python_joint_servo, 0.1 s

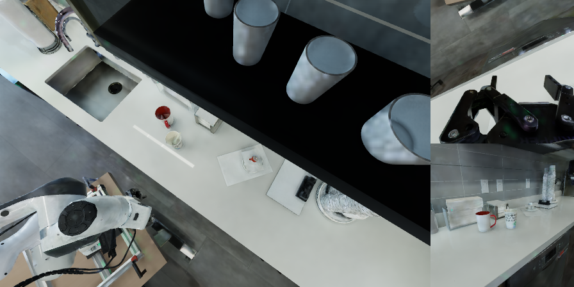R joints -10 -37 -8 -143 -6 111 -6, 357 -128 260, 5 -4 -100, 17 99 -3, 78. Camera 593 -266 982, 19 23 -95, 78 -63 0
arm.servo_j([-0.175, -0.642, -0.138, -2.496, -0.098, 1.937, -0.102])
arm.gripper.move(0.078)

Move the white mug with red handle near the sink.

arm.servo_j([-0.133, -0.596, -0.076, -2.479, -0.068, 1.970, -0.044])
arm.gripper.move(0.077)
